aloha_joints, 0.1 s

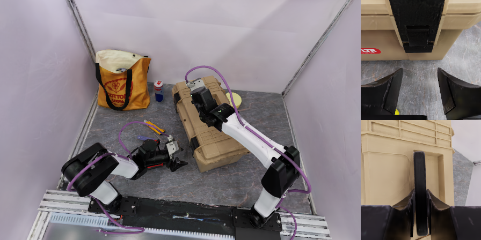R joints 43 102 95 -36 36 -5, 400 -63 246, 82 0 -57, 31 -84 44, 18. L joints -38 87 16 56 30 8, 224 25 95, 35 -91 -22, -93 -36 1, 63. Camera -144 30 953, 55 3 -84, 9 -100 3
[-0.660, 1.526, 0.282, 0.969, 0.530, 0.136, 0.76, 0.747, 1.786, 1.652, -0.624, 0.620, -0.083, 0.22]

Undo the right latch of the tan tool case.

[-0.701, 1.568, 0.334, 0.967, 0.474, 0.118, 0.75, 0.747, 1.786, 1.652, -0.624, 0.620, -0.083, 0.04]
